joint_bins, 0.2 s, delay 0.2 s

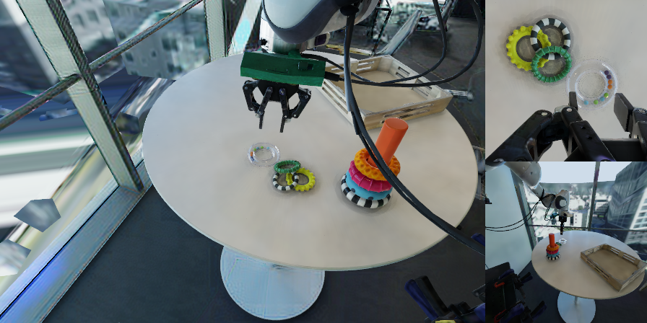R joints 14 42 4 -83 4 124 56, 674 231 114, -7 10 -99, 65 76 3, 42. Camera 281 510 499, 61 -32 -72, -47 -88 -1

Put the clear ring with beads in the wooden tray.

131 133 127 136 126 126 129 122
